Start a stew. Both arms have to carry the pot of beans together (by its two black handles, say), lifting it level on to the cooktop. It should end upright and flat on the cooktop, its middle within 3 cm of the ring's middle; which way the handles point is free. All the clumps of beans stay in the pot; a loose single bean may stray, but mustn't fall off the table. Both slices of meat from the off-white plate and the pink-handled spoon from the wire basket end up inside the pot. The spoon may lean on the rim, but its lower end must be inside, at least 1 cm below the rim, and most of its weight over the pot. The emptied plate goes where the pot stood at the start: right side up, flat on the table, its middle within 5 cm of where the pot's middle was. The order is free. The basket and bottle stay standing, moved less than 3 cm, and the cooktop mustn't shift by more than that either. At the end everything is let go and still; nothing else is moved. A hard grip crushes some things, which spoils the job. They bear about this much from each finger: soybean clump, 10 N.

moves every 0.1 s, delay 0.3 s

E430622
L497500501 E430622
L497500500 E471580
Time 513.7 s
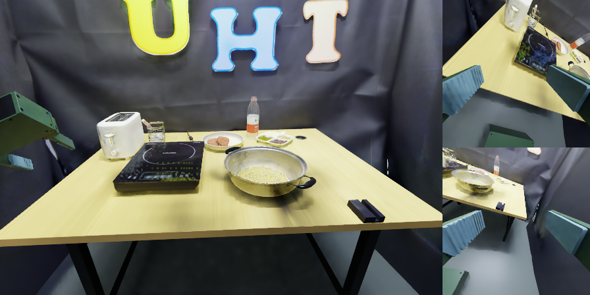C523 R619543285504537593595468508086e688557214 L407546355501565576588464530086e347553315 E499525

E498523
L498500500
hold
B505502500
B509503500
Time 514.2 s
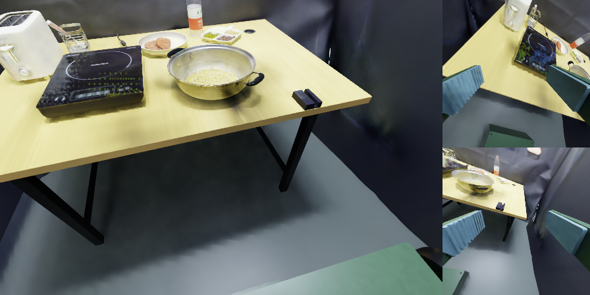C548 R604538312480537591589468533086e688552262 L381541324481565573578464552086e333548271 E486547

B514505500
B517506500
B518507500
B519507500
B519507500
B519507500
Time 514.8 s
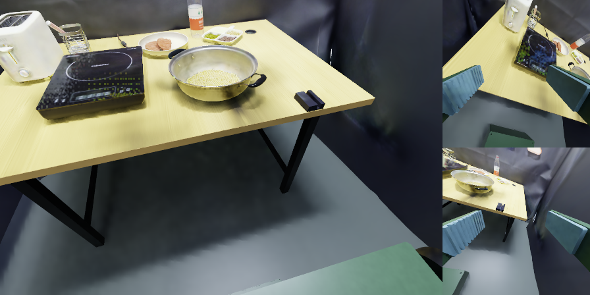C548 R603536312480537591589468533086e688550262 L380539325482565573578464552086e333546271 E486547

B519507500
B518507500
B518507500
B518507500
B518507500
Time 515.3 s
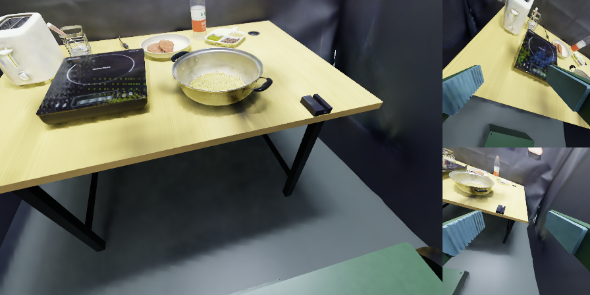C547 R603539310481537591590468531086e687553258 L380541325483565574578464551086e332549272 E486547

B519507500
B519507500
B519507500
B519507500
B518507500
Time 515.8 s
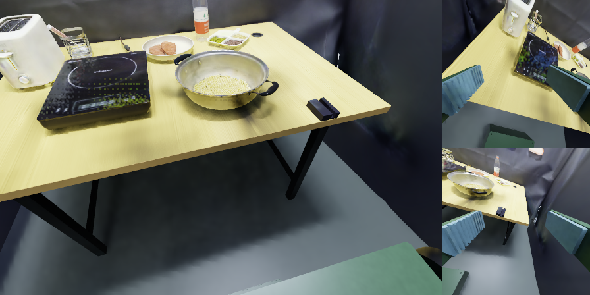C547 R605538310480537591589468532086e689552259 L382541324482565573578464551086e334549270 E486547

B518507500
B518507500
B518507500
B519507500
B519507500
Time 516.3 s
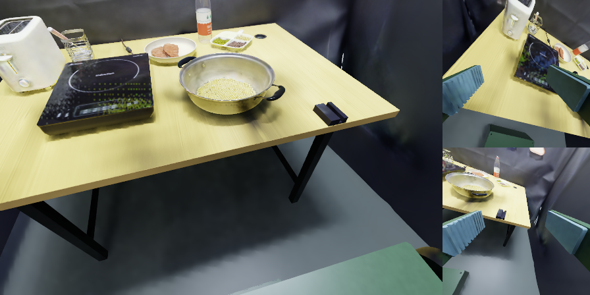C547 R600541309481537591590468531086e683555257 L377544324483565574578464551086e328551271 E486547

B519507500
B519507500
B518507500
B518507500
B518507500
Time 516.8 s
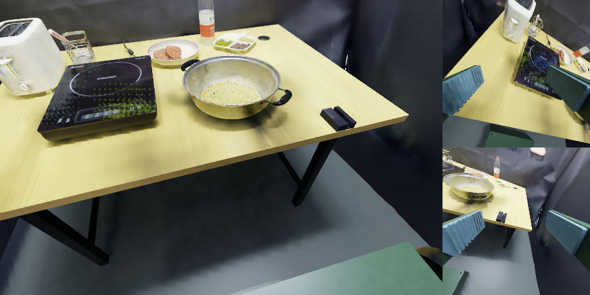C547 R604537311480537591589468532086e688551260 L381540325482565573578464551086e333547271 E486547

B518507500
B519507500
B519507500
B519507500
B519507500
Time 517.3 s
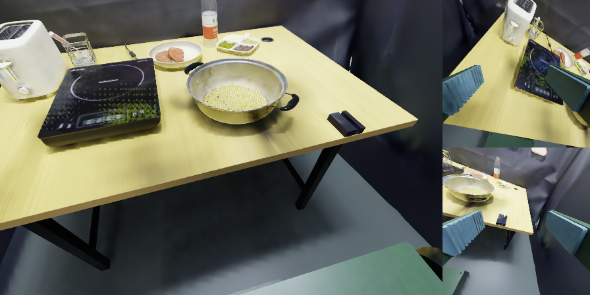C548 R603539309480537591589468532086e687553258 L380542322482565573578464551086e332549269 E486547

B518507500
B518507500
B518507500
B518506500
B519506500
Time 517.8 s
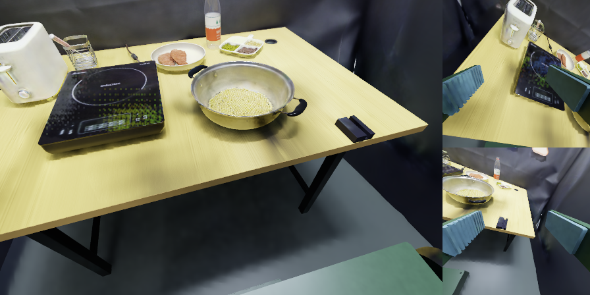C548 R602539311481537591590468532086e685553259 L379542326482565574578464551086e330549272 E486547

B519507500
B519507500
B519507500
B518507500
B518507500
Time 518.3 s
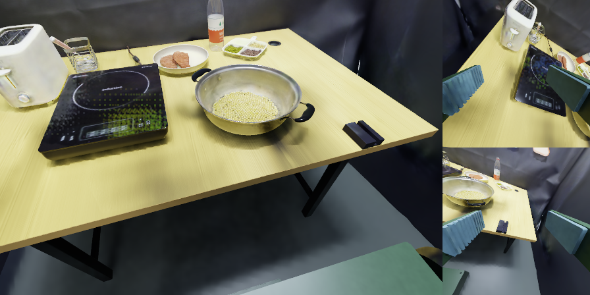C548 R604540309481537591589468532086e688554257 L381543323482565574578464551086e333551270 E486547

B518507500
B518507500
B519507500
B519507500
B519507500
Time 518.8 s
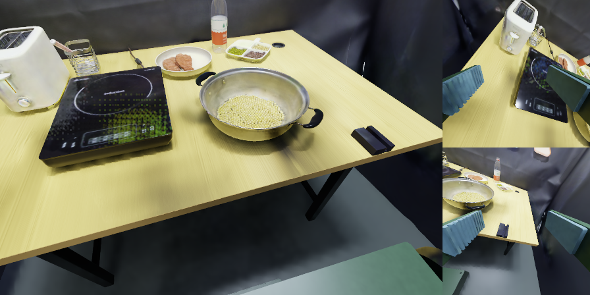C547 R603539311480537591589468532086e687553260 L380541325482565573578464551086e332549271 E486547

B519507500
B518507500
B518507500
B518507500
B518507500
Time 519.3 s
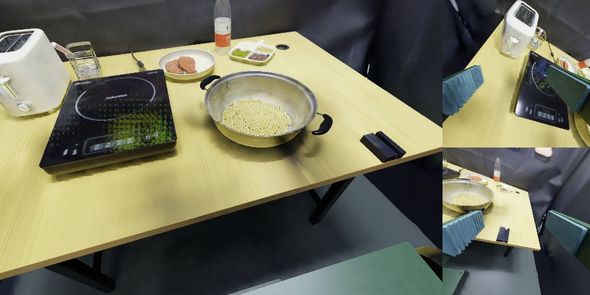C548 R604538309481537591589468532086e688552258 L381541323482565573578464551086e333548270 E486547

B519507500
B519507500
B519507500
B519507500
B518507500
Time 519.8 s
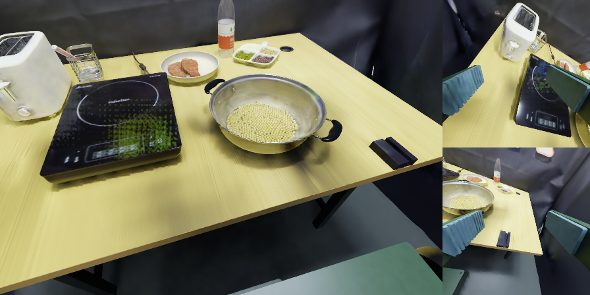C546 R604537312481537591589468532086e688551261 L381540326482565573578464551086e333547273 E486547

B518507500
B518507500
B518507500
B519507500
B519507500
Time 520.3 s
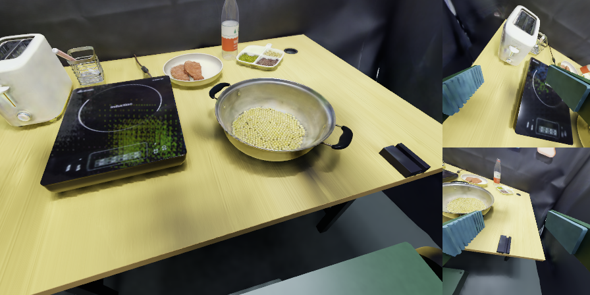C548 R603538313479537591589468533086e688552263 L380541324481565573577464552086e332548269 E486547

B519507500
B519507500
B518507500
B518507500
B518507500
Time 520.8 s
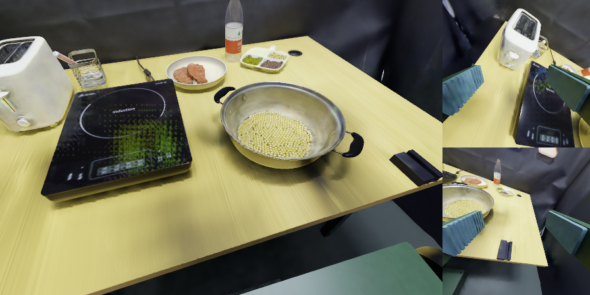C547 R604537311482537591590468531086e688551259 L382540327483565574579464550086e333547274 E486547

B519506500
B519506500
B519507500
B519507500
B518507500
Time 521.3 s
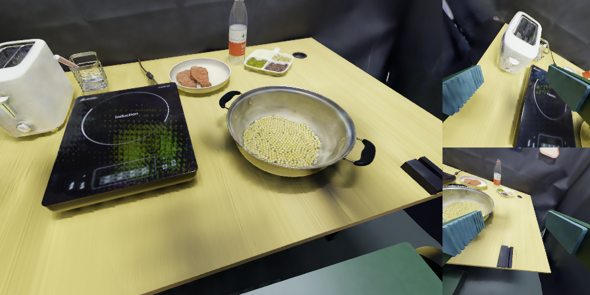C548 R607535313480537591589468532086e691548262 L384537326482565573578464551086e336545273 E486547

B518507500
B518507500
B518507500
B519507500
B519507500
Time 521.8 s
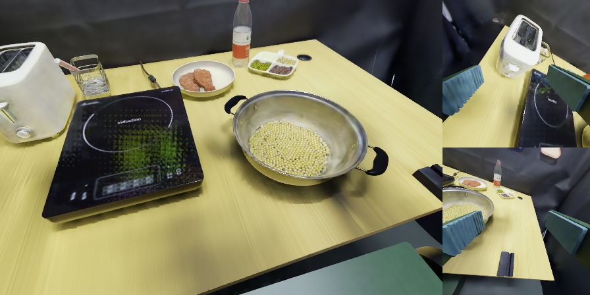C548 R604540311480537591589468533086e688553260 L381542323482565573578464552086e333550270 E486547

B519507500
B519507500
B518507500
B518507500
B518507500
